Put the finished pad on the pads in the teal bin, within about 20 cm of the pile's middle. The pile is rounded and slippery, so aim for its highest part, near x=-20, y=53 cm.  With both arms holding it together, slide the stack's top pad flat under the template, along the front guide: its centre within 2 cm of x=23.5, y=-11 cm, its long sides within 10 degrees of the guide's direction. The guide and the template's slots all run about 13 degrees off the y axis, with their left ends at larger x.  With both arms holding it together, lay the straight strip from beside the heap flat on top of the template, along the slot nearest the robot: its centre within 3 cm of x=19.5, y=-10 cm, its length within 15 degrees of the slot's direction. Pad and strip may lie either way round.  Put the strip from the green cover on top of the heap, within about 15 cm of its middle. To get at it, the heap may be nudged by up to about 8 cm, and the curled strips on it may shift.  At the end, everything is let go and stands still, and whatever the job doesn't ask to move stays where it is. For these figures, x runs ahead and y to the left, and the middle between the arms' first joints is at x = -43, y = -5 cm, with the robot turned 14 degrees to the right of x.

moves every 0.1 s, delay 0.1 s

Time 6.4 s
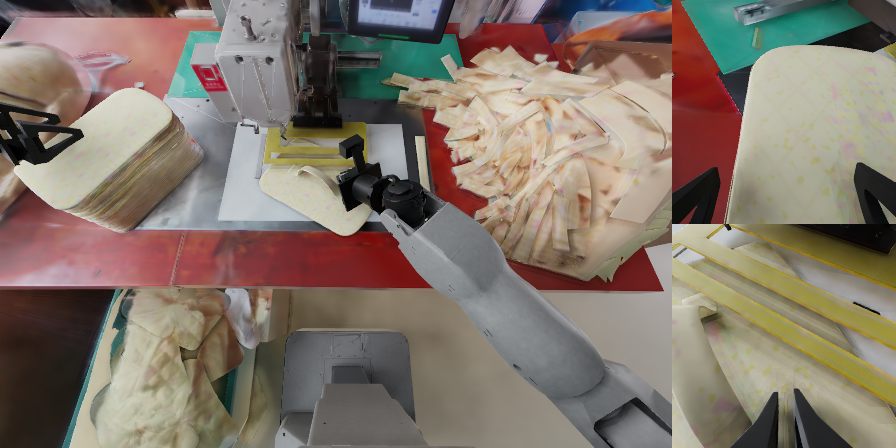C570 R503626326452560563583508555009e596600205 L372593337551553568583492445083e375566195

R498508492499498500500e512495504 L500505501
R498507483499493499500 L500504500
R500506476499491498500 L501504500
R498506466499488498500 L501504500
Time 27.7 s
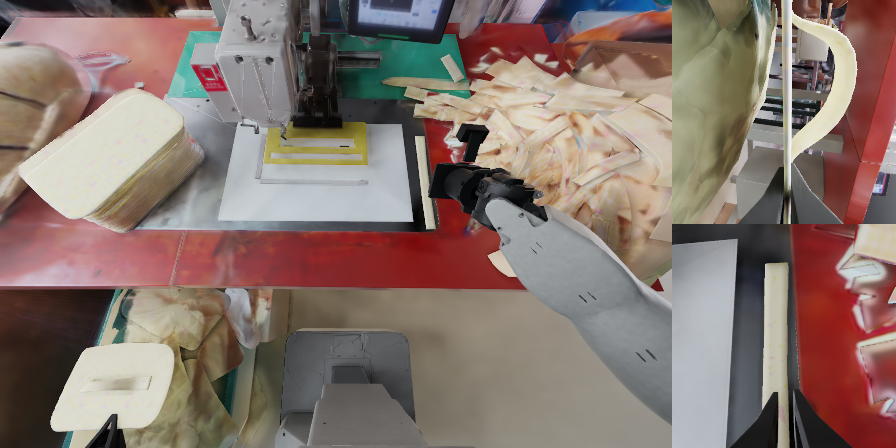C570 R558619324496572569600509496009e623589198 L367676194498517599494402516003e436584123

R498512496 L498511499
R498511495 L499509501499499499497
R498510496 L500508501
R498508496e493505493 L501505501
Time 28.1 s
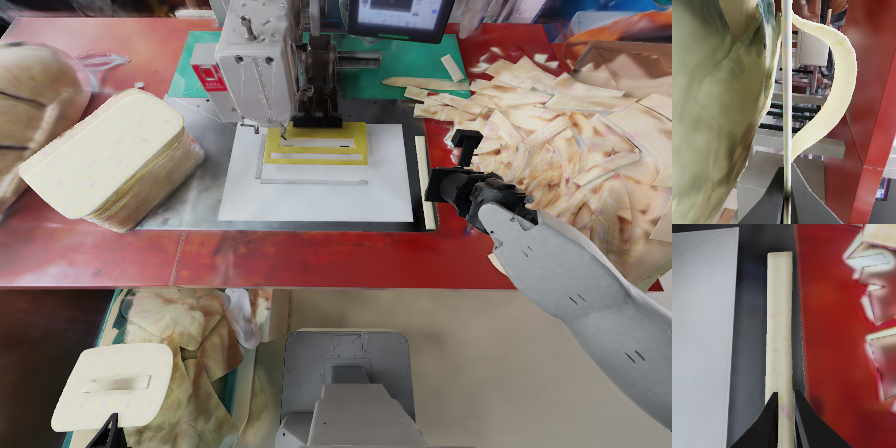C570 R557622323497572569600508496009e621590197 L366680194496518598493402517003e435585125

R499509496e492506492 L501506500
R497511495 L501507500
R498510495 L501506501
R500506497 L500502502
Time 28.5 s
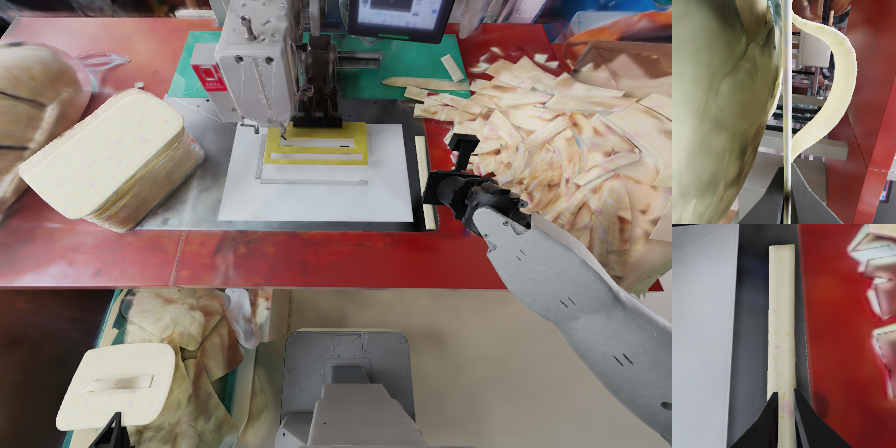C570 R557624323497572569600509496009e619591196 L366682193496518598493402518003e434586127

R500504497 Le497497497
R500503498 Le497497497
R500503498
R500503498
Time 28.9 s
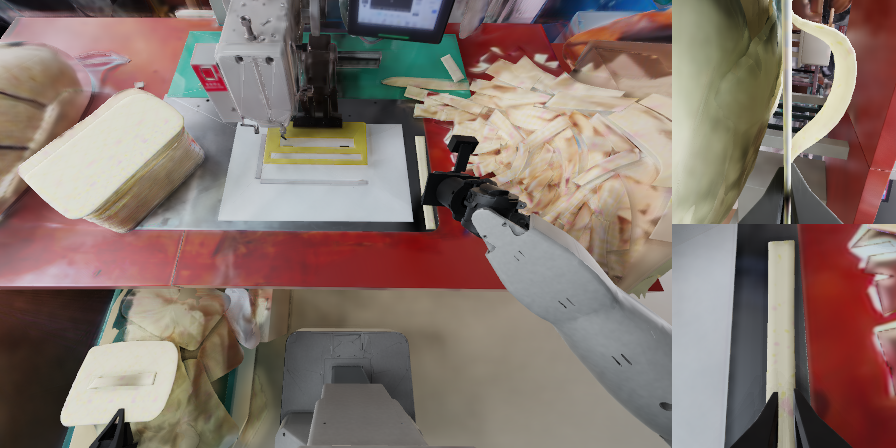C570 R557624323497572569600509496009e619591195 L366682195496518598493402517003e433586128

R500503498
R500502498 L502501499
R499502499
hold
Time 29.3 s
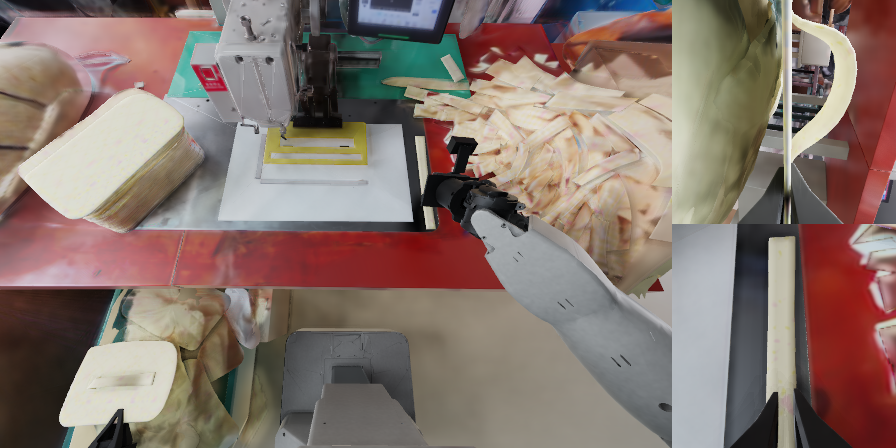C570 R557625322497572569600509496009e619591195 L366682194496518598493402517003e433586128

hold
hold
hold
Le490492493
Le482487490
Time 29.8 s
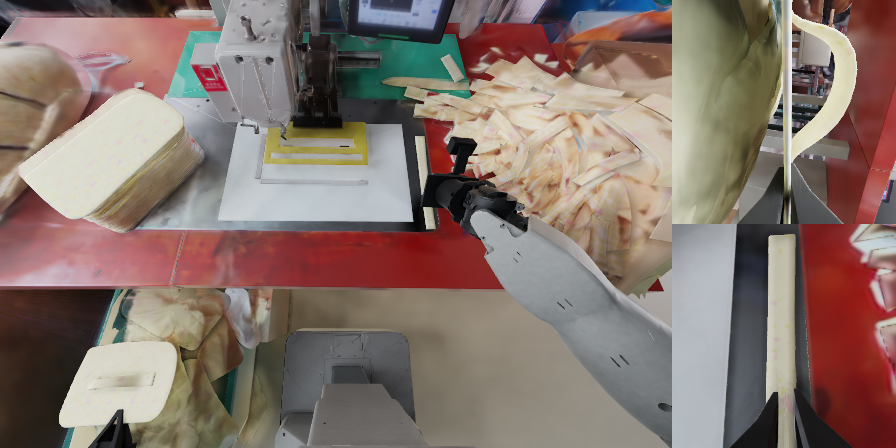C570 R557625322497572569600508496009e619591195 L367683195496517598492402516003e432585127

L498499499
L493498498
hold
L505502501
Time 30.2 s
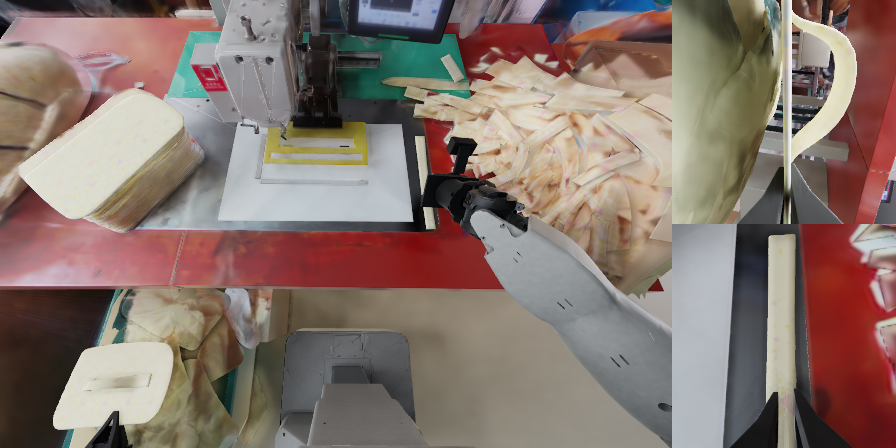C570 R557625322497572569600508496009e619591195 L364681194496518598494402518003e429584125

L505502501
hold
hold
hold
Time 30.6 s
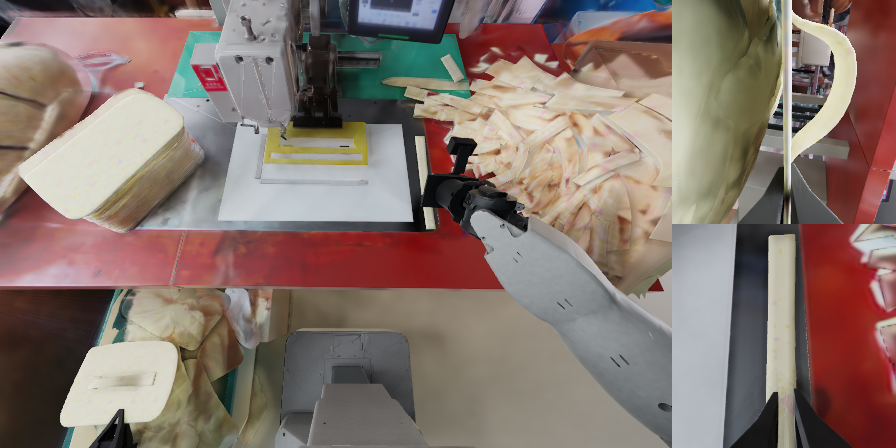C570 R557625322497572569600508496009e619591195 L366682194496518598493402517003e429583125

hold
hold
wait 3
R499501500 L500501501497500501514
R498503500 L500503501494500501506
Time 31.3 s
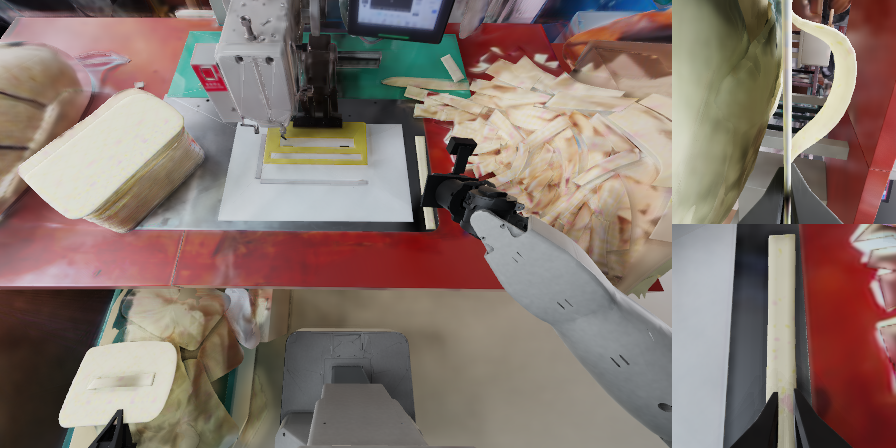C570 R557625322497572569600508496009e619591195 L366683194496519598493402519004e429583124

R498507500 L501504503489501502530
R498510500 L500505503485501503524
R498510500 L502504501483501502528
R499510500e491506494 L503502499482501501514
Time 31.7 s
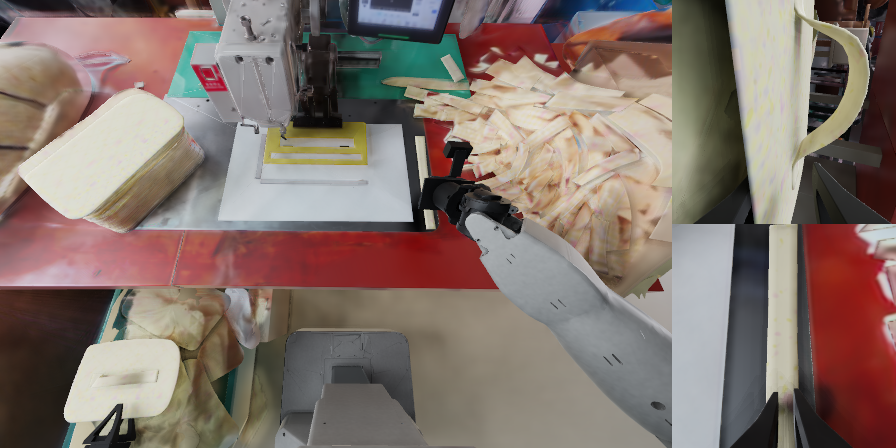C570 R556628322497573569600508496009e618592195 L365685196497539592498408539038e431580120

R500507498e491506492 L503499498482500500515e521494485
R499508494 L503498497481500499509e523496489
R498507482 L505498495483499498512
R499506473 L508498495485500498508
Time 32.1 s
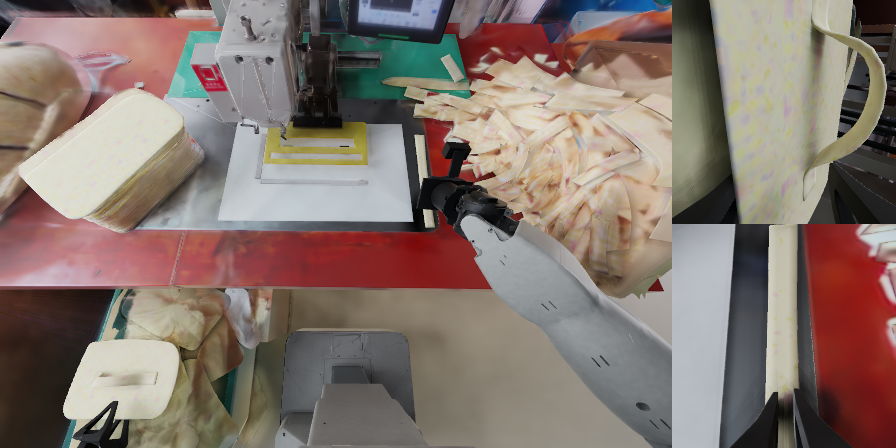C570 R556628322497571570600509496009e617593191 L364685195496563578498422563054e436577115

R500507462 L506497487490500499505
R501507458e500501460 L504497479493500499500
R502507470e495504468 L502499481496500499500e511499497
R500508467 L502495479500500500500e514498495
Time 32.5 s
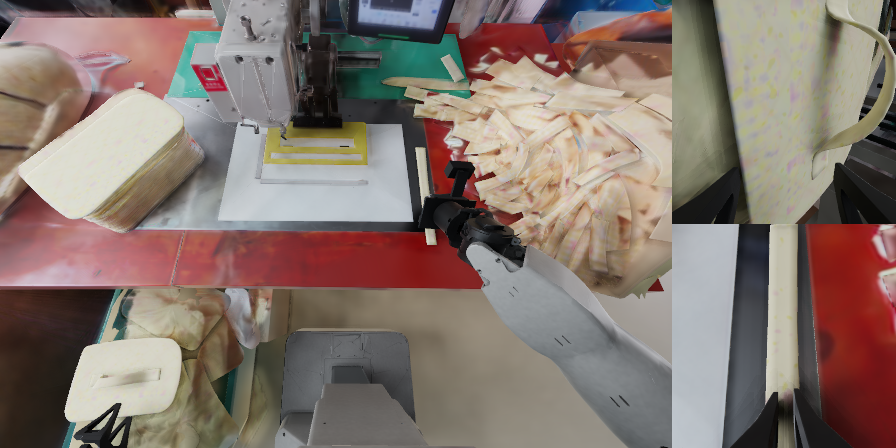C570 R557628310498571571600507496009e619593182 L366684189498571570498430571058e439575111

R496508461497499500500 L504489478504499500500
R499508469e497500470 L506493485
R501507472e494500469 L505484487504500499500
R500508468 L503471492508500500500
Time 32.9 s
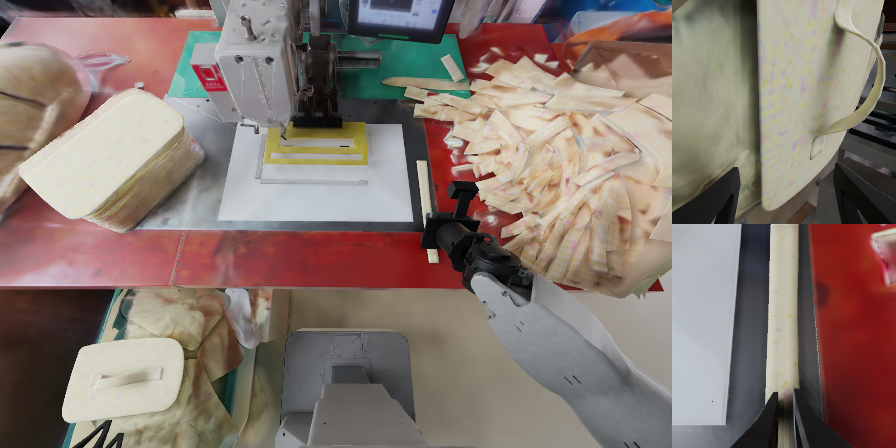C570 R556628301497571571600507496009e618592172 L366680184497568574497426568058e443572108

R497507467 L503469496509500500500e514492490
R500507468 L501471500507500501500e514495494
R502507468e494496466 L503471511508500500500
R501507468e489497462 L506472517508501500500
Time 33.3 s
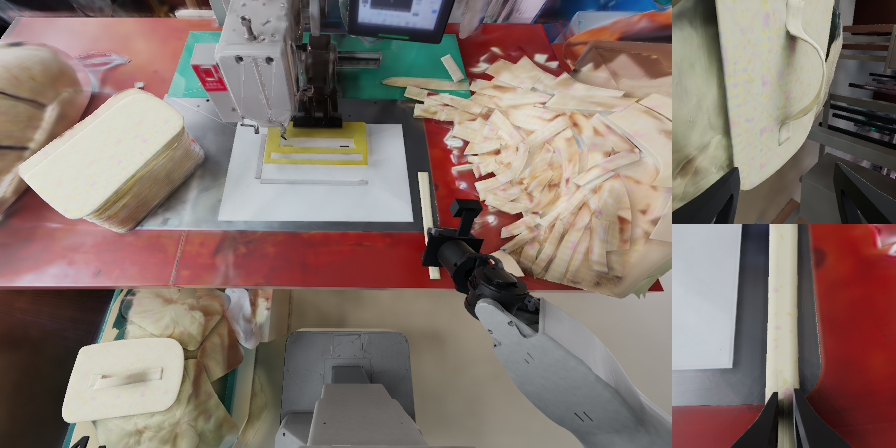C570 R555628290497571571600507497009e617591162 L365667184496559581498419559058e446569105

R498508466497500501500 L504473525508501500500
R495507467497499501500 L503477527506501500500
R500507468e495492468 L501477530506501500500
R501507478e490496473 L501484520504500500500
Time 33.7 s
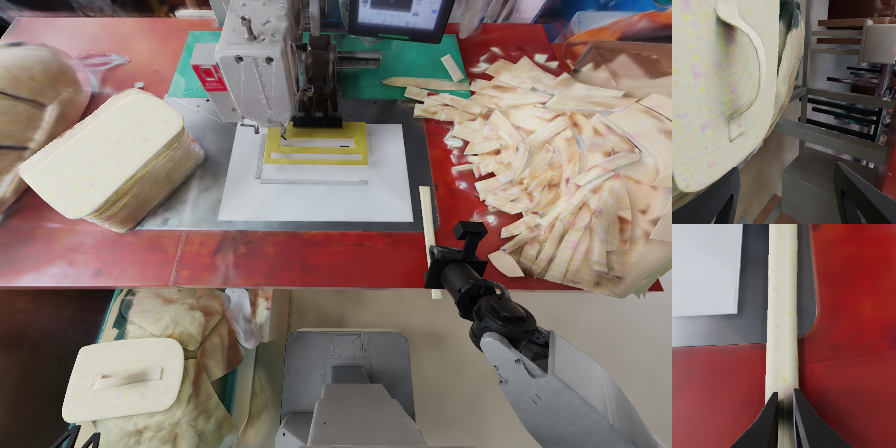C570 R555629280497571571600507497009e615589150 L367657196498550587499413550058e447570105

R499508475497501501500 L502484522505500499500
R497507473497500501500 L503482525505501499500
R500507469 L502478529506501500500
R501507477e491493475 L501483523505501501500
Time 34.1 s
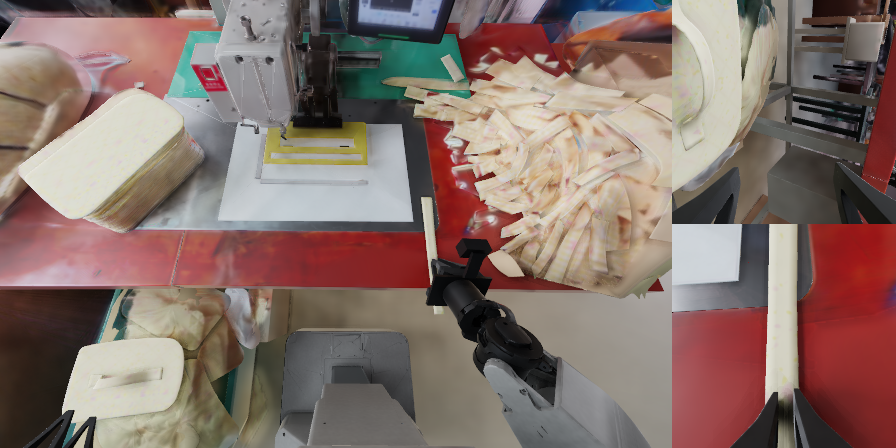C570 R554629273496571570600508497009e613587143 L367651204499546589499411546058e448571106

R500506482e486496476 L501483523505501500500
R499506481497501500500 L502482525505500500500e496502502
R498505480 L501478529506500500500e495502503
R500505485 L500482522504501501500
